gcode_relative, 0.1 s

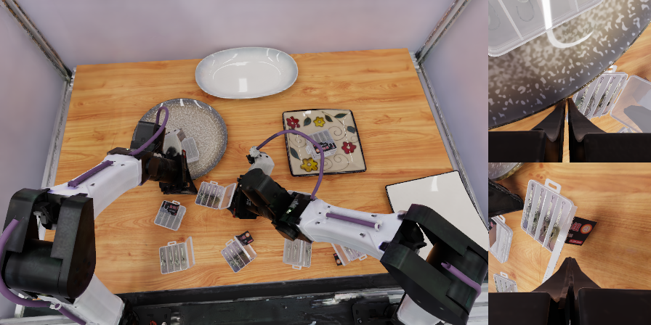R 272 69 28, 47 53 -71, 11 -83 -55, 0. L 320 170 15, 20 -46 -87, 2 -88 47, 0. Camera 50 43 795, 40 -1 -91, -2 -100 0

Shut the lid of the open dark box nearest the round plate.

T1 G91 G1 X-0.4 Y-4.5 Z0.4
T2 G91 G1 X0.8 Y-0.1 Z1.8 A0.0 B-0.2 C-0.1 S0.0
